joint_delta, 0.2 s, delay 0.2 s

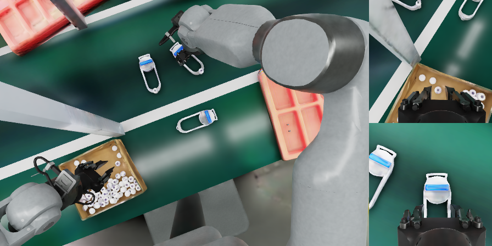R joints 43 70 -129 70 134 -32 -4, 598 -218 15, 15 7 -99, 43 -90 0, 55. L joints -63 -41 127 -129 -91 27 -9, 316 152 106, 17 -30 -94, -86 -50 0, 29. Camera 280 -111 871, 10 -2 -99, -35 -94 -2

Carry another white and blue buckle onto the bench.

R527496497518502488497459 L500500500500500500500501
